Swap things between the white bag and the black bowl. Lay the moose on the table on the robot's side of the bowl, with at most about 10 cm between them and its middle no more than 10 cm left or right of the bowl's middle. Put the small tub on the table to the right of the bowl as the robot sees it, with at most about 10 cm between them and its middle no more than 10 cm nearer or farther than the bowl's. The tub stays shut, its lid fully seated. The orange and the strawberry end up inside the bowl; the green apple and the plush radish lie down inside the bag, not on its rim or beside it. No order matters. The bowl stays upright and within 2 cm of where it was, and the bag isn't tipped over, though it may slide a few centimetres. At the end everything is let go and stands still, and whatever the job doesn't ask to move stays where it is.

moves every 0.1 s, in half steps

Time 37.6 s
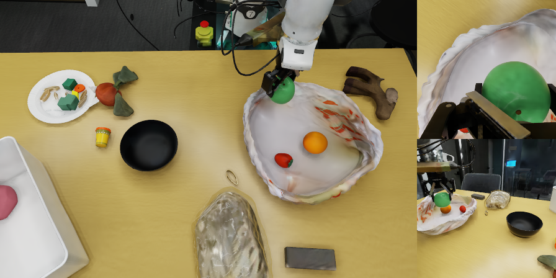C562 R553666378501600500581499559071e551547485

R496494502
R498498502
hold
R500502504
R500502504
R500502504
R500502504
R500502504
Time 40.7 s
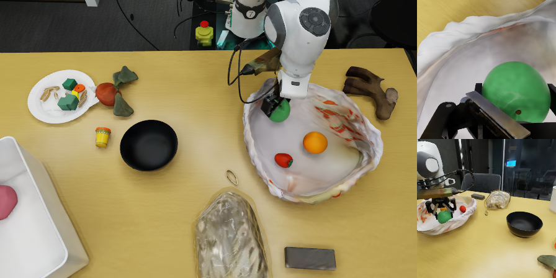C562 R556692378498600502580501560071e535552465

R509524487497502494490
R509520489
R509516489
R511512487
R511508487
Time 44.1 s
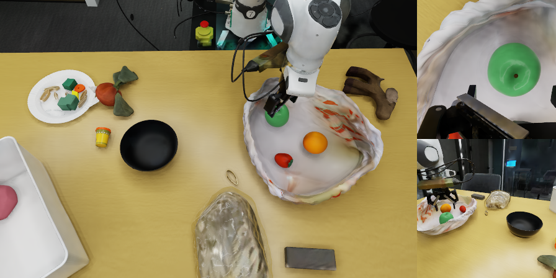C562 R557681371496600499579503561083e537551467

R503448409501474494484
R505478419503476492486
R508498410505472489495
R511510402507470489500
R512514410507472489500
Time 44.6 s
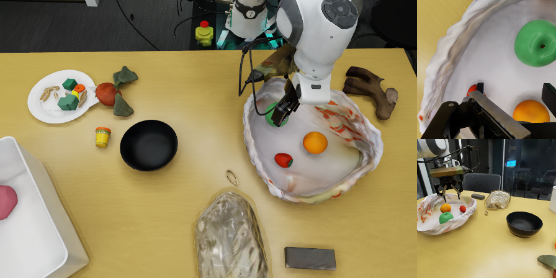C562 R556673357495600498569505572067e534553462

R514516410505474489500
R512516418505478489500
R511516426505480489500
R511514438505484491500
R510514446503486492500
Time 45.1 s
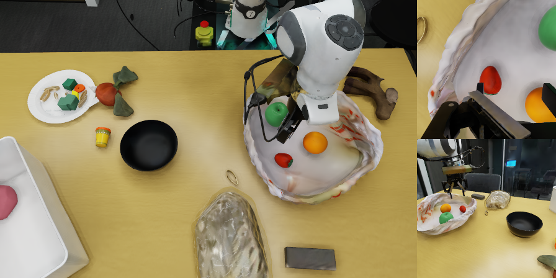C562 R557673345497600499562503579067e528559452

R509514453503488494500
R507514459503488494500
R506514463503490494500
R506516465503490494500
R505516473503492494500
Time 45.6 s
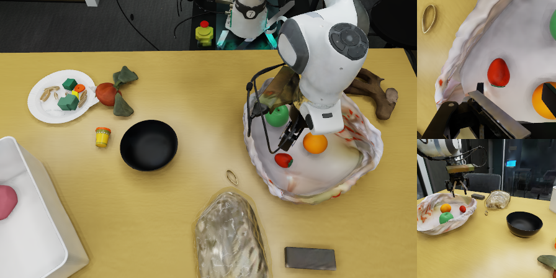C562 R557672340497600500558502581067e527562448

R505516473501492494500
R505516473501494494500
R505516477501494494500
R506516481503494494500
R504518485503494494500
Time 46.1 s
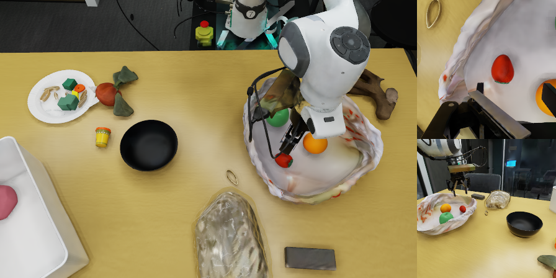C562 R557672338497600499558502582067e527564446

R505518487503494494500
R503518488501496494500
R503518490501496494500
R503516490501496494500
R503512492
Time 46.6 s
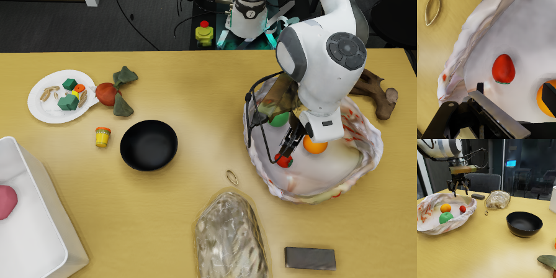C562 R557674337499600501556500583067e526565444

R503506494
R504500498
R504496500
R502494502
R502494502
R502496504
R502496504
R502496504
R503496506
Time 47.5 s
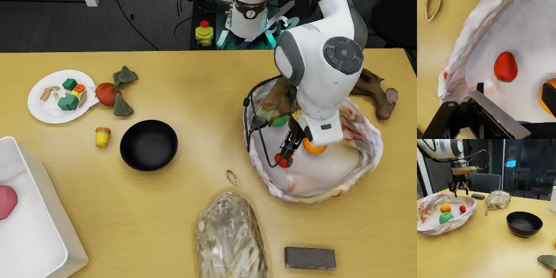C562 R557675336500600500555500583067e525566443

R501496506
R501498506
R499498506
R499500506
R499500506
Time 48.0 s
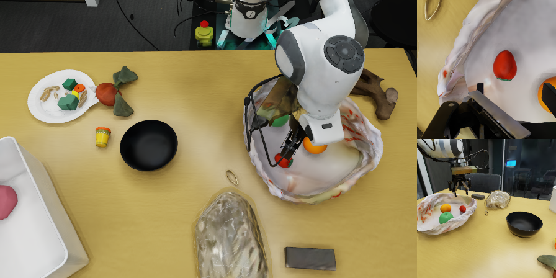C562 R558674336501600500556500583067e525566444

R498502504
R498502504
R496500502
R496500500
hold
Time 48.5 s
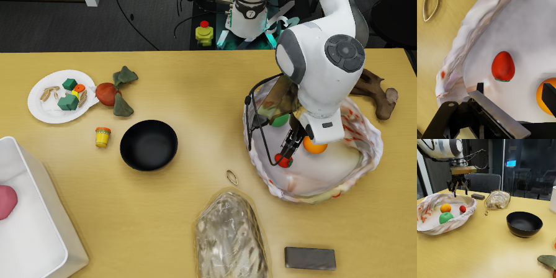C562 R558674337500600500555500583067e525566444

hold
hold
hold
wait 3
R502526502500496500500
R504552504500492500500
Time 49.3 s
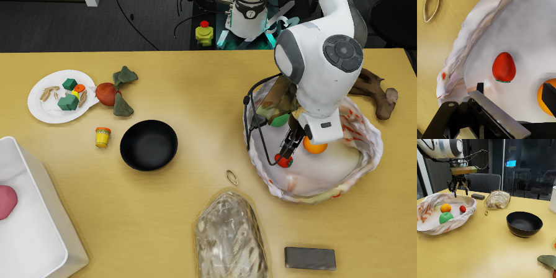C562 R558675337500600500555500583067e525566444

R502572504500490500500
R502584500500490502500
R501584494500492502500
R503580490500494502500
R506560485
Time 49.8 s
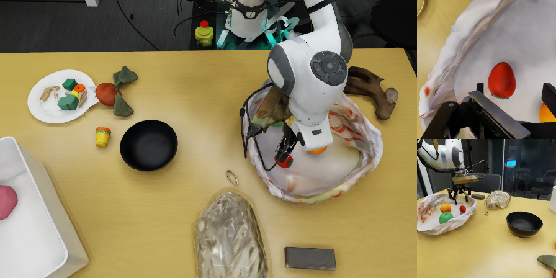C562 R557687339501600501552498585067e524569441

R506552485
R506548483
R506540483
R506540485
R506538485
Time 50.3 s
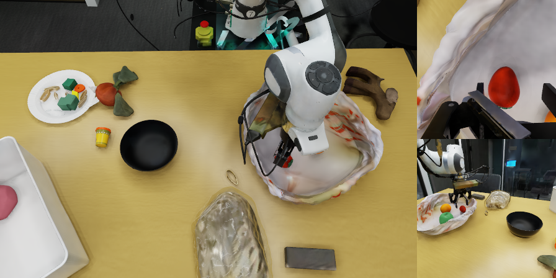C562 R557692339502600501551498586067e523571439

R504538485
R504532485
R506532485
R506532485
R506530485
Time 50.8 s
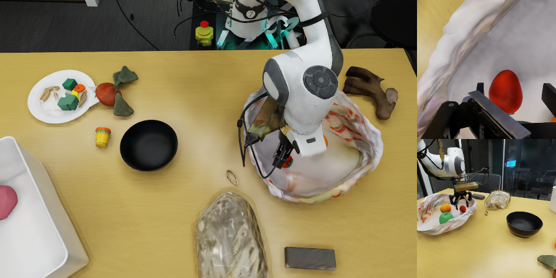C562 R557695339502600501551498586067e523572438

R506530485
R506528485
R506524485
R506522485
R506520485
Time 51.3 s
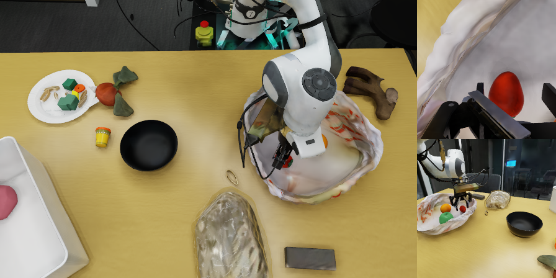C562 R557697339502600501551498586067e523573437

R506518485
R506516485
R504512485
R501506488
R497500492
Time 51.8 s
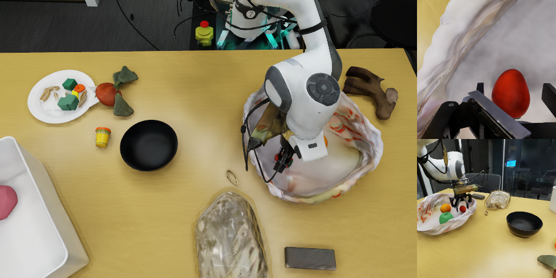C562 R558700337500600500551500586067e523575435

R498498498
R498496502
R498496504
R499496506
R499496506
R499496506
R499496506
R499496506
R498496504
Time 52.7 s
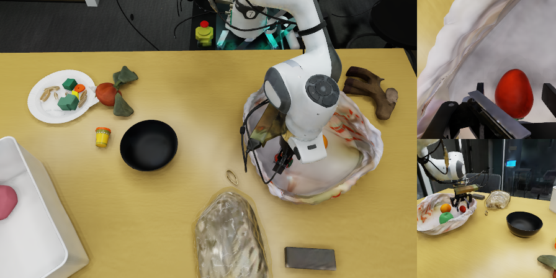C562 R558700337500600500552500586067e523576435

R500496504
R500496504
R500496502
R500496502500500500460
R500496502500500500460
R500498502500500500460
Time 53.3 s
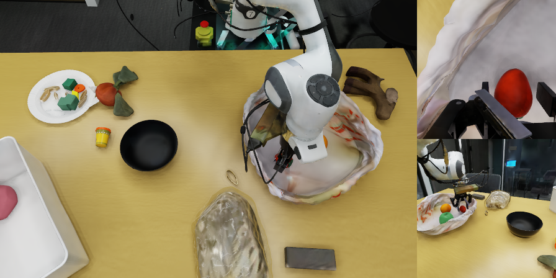C562 R558699337500600501551500586052e523576435

R500500502500500500460
R500500504500500500460
R500502504500500500460
R500502504500500500461
R500502504500500500461
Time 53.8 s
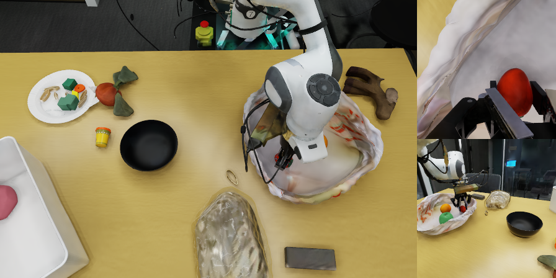C562 R558699337500600500551500586039e523575435

R500502504500500500461
hold
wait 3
R496456498
R490410499
R464380500500506500490
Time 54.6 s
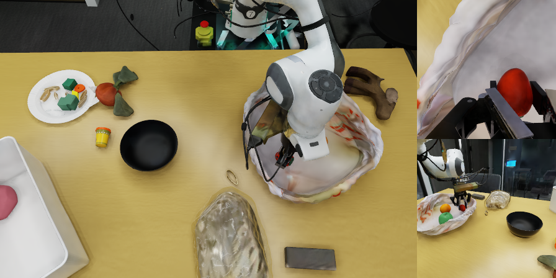C562 R558695337499600500552500585039e523573437

R438364501500512500490
R416388502500516500490
R406418505502518498490
R418450506502516496490
R420472505501518494490
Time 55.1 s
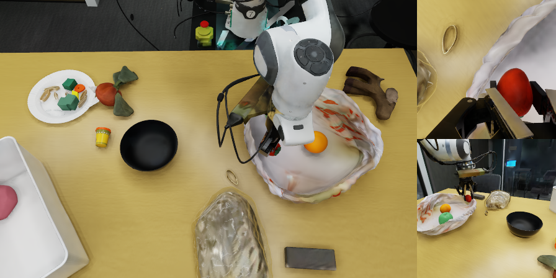C562 R542677337498600500561502579039e523565446

R418482504501520494490
R422486503502520496490
R416488502502522496490
R411488500500524496490
R419488499500522496490
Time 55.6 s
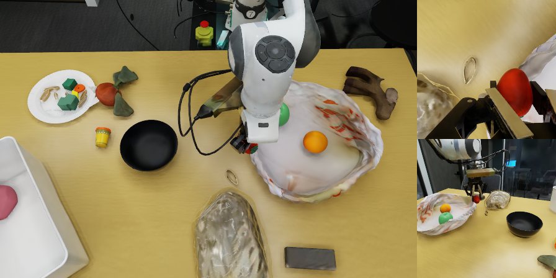C562 R527676338499600501571501570039e519564448

R415490496500526498490
R413492494500528498490
R420494491500526496490
R416494490500528496490
R412494488500530496490
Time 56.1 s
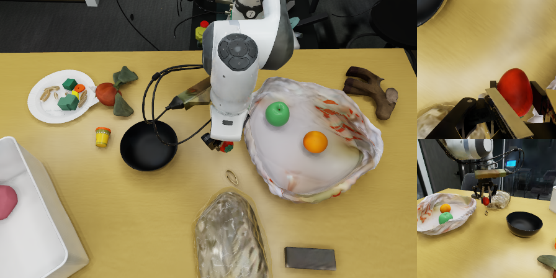C562 R510676340498600501581501559039e516564450

R418496486500528496490
R416498484499528494490
R414502484499528494490
R419506481499526494490
R415510480499528494490
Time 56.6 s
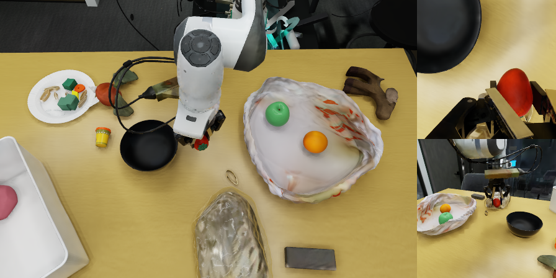C562 R494675341497600500589503545039e513565451

R413514478499528492490
R419516477499526492490
R415518478499526492490
R411522478499526492490
R419522477499524492490
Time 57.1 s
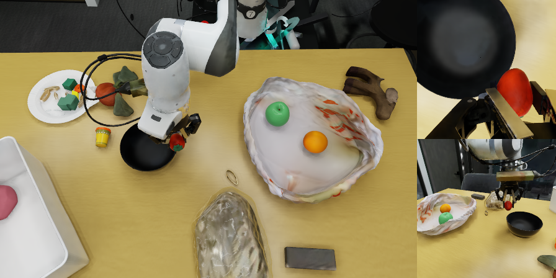C562 R478676341497600500595503531039e508568449

R417530478499522492490
R415538478499522492490
R423538477499520494490
R429556478499518494490
R439564477499516494490
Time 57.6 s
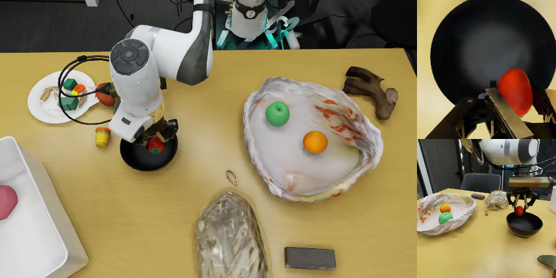C562 R464681341497600501598502520039e503574447

R455560477499512494490
R469562475499508494490
R481560474498504496490
R487556475
R487548475
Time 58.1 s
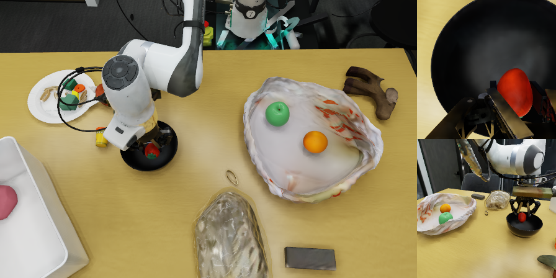C562 R461690341500600502599500517039e500579444

R487542477
R485538478
R485536478
R486536480
R486532480
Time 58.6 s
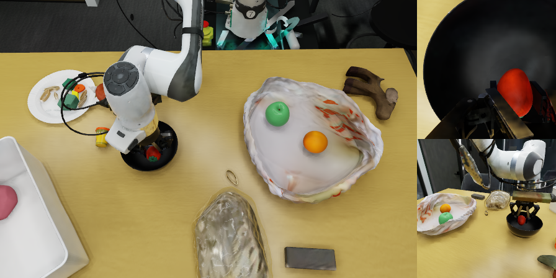C562 R461694341501600501599499517039e499581443

R486532480
R486532480
R486528480
R486526480
R487522479
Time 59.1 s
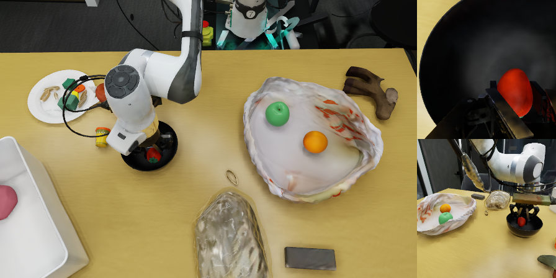C562 R461696341501600501599499517039e498582443

R487518479
R487516479
R486516480
R488516481
R492514485
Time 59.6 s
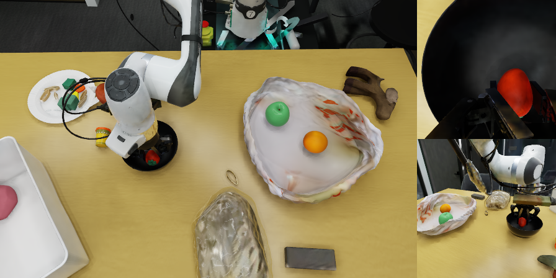C562 R459698339500600500599500516039e498584442

R495508491
R498502496
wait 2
R500500504
R500500504
R500500504
R500500504
R500500504
R500500504
R500500504
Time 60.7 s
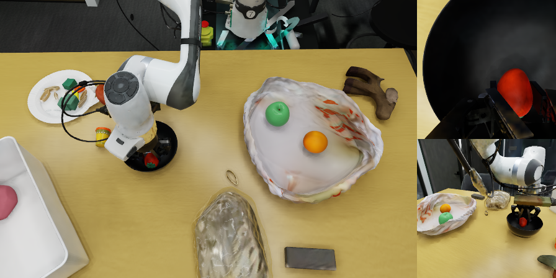C562 R459698338500600500599500516039e498585441

R500500504502500500517
R502500504502500500517
R502500504502500500517
R502500504502500500512
hold
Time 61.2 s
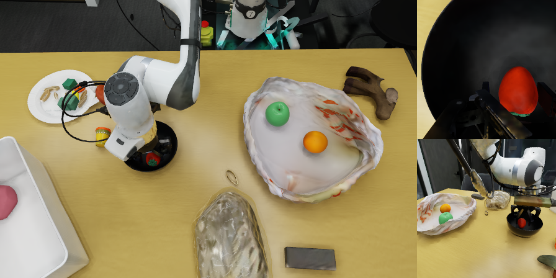C562 R459699338500600501599500516056e498585441

R502496500
R502494498
R500494498
R500494498
R498496500
hold
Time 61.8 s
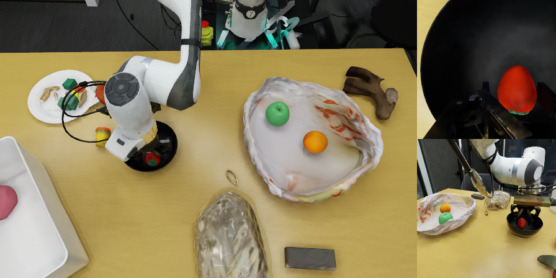C562 R459699338500600501599500516056e498585441

hold
R506452501
R514406502
R547384507
R580380511
R607408516498502496528
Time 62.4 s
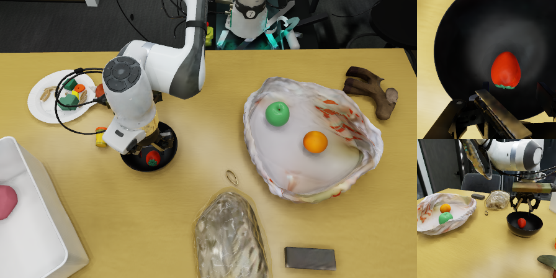C562 R463684336498600501599502516057e501579443

R618440524500502496528
R608466532499502494526
R605482534501502494517
R602486532499502494509
R596488527
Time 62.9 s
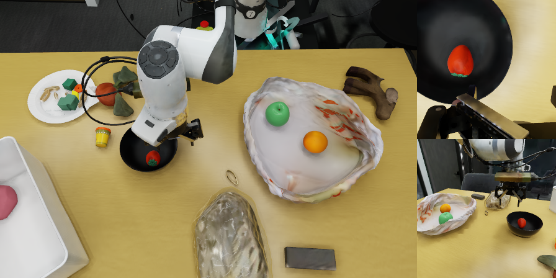C562 R481677339499600502599501516084e509570447

R600490524
R603490522
R597492523
R601494522
R603494522496502496500
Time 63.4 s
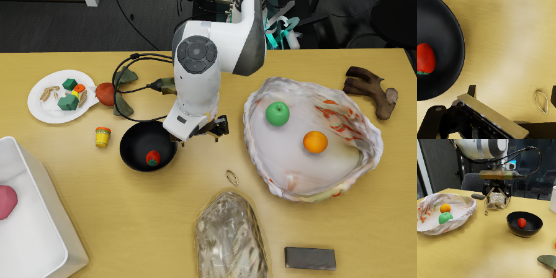C562 R497676340499600503599501516084e515566449

R597494521496502496500
R599494521496502496500
R601494522494502497500
R595494521494502497500
R597494523496502496500
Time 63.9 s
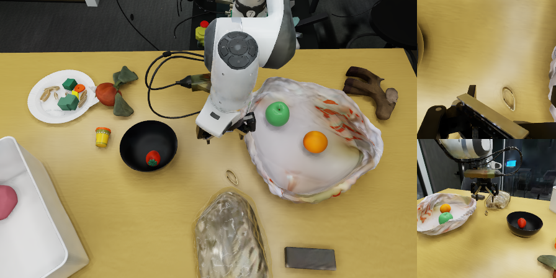C562 R514675342498600502599501515084e520562450

R599494523496502496500
R595494519496502496500
R597494519496502496500
R599494521496502496500
R593494519496502496500
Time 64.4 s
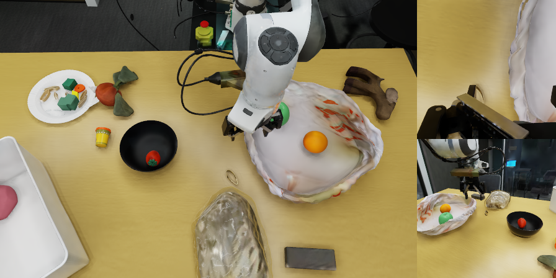C562 R531675344498600503599502515084e525560451

R597494519496502496500
R599494519495502495500
R593496519495502495500
R595496519495502495500
R597496519496502496500
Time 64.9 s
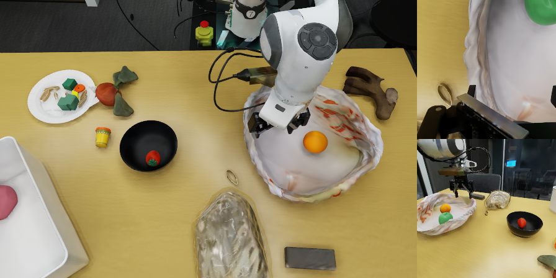C562 R548674346498600502599501515084e530559452

R591494517496502496500
R595494519496502496500
R595494519
R589494518
R587496518
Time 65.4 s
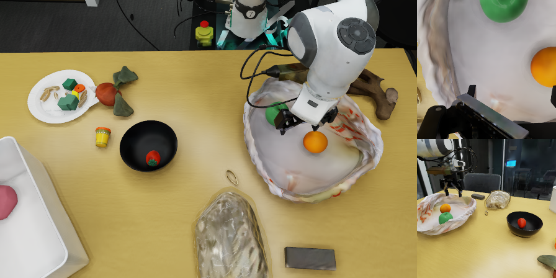C562 R565673347499600502599501514084e534559451

R579496517
R570498514
R554498512
R543498509
R537500506
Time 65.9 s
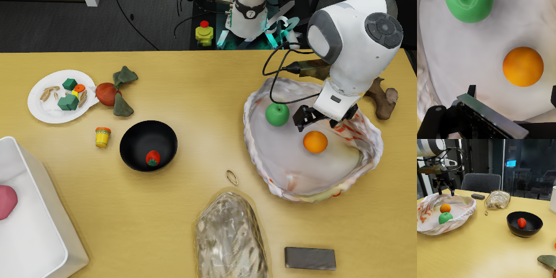C562 R576673349499600501599501513084e537559451

R533500504
R529500505
R529500503
R522500501
R522500501
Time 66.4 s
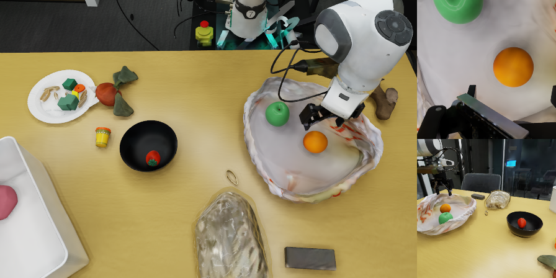C562 R580672350499600501599501513084e538559451

R524500499
R522500499
R520500498
R514502498
R512502497
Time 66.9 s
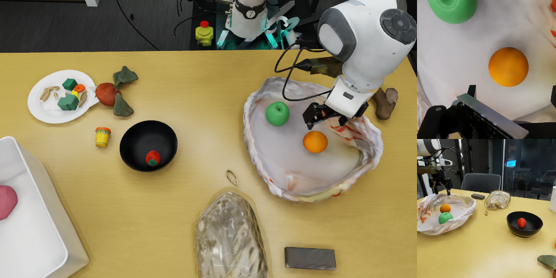C562 R582672351499600501599501513084e539559451

R510502497
R510502497
R508502497
R506502497
R504504496
R500502496
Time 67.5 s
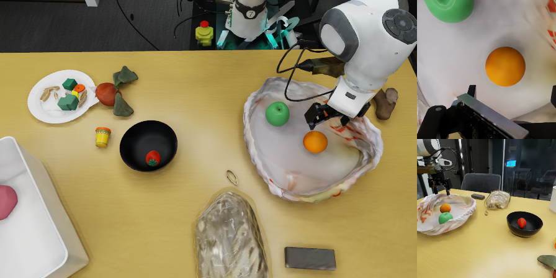C562 R583672351499600500599501514084e539559451

hold
hold
hold
hold
hold
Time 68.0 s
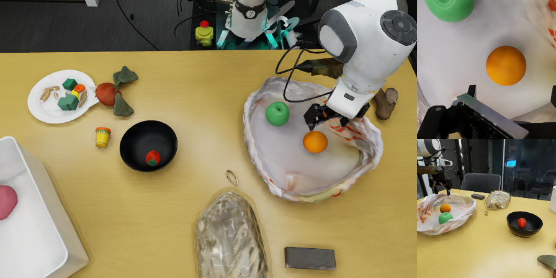C562 R583673350500600500599500513084e538559450

hold
R502526504
R505552507
R505572509
R506584513
R503582512
R499574508
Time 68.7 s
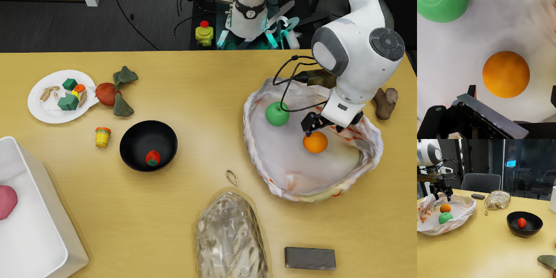C562 R584684351501600501599499514084e537563445

R499552506
R498544504
R498538504
R498530504
R497530506
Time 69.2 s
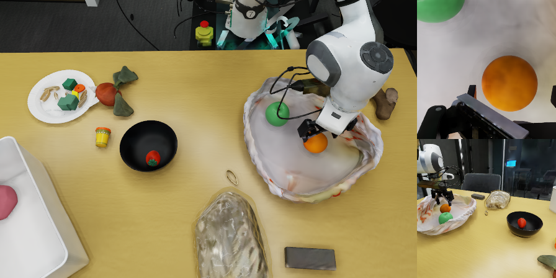C562 R584691351501600501599499514084e536566442

R497528506
R497528506
R497522506
R497522506
R497522506
